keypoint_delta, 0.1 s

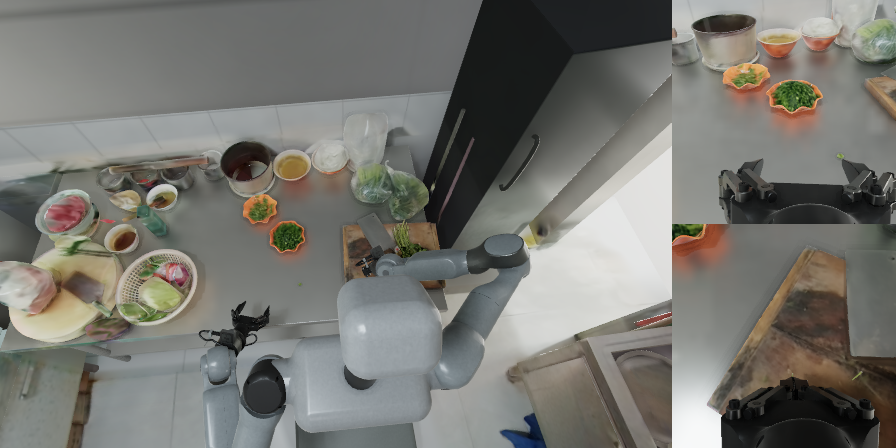R 90 1355 543, -22 90 37, 87 1 50, 2. L -314 1239 358, 16 57 80, 98 -1 -19, 89. Camera 1430, -2 87 48, 100 2 0

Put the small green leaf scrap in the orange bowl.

R493491505498499501490499497
